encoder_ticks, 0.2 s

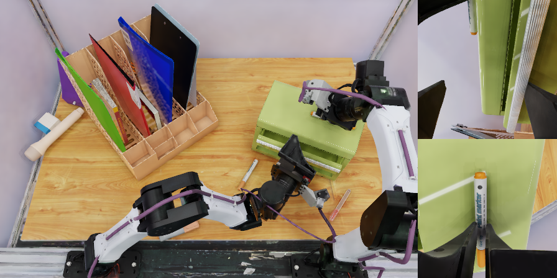R joints -5 85 82 -59 -18 -72, 354 -316 211, 47 28 -84, 86 -37 36, 12. L joints -75 132 77 61 -38 95, 283 -208 171, 81 -58 7, 6 -3 -100, 91. Camera -167 7 972, 51 1 -86, 2 -100 -1
1992,3018,2985,1379,1838,1231,12,1200,3555,2926,2740,1610,3124,91

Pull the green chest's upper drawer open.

1994,3022,2985,1367,1843,1236,0,1155,3512,2868,2752,1540,3106,90
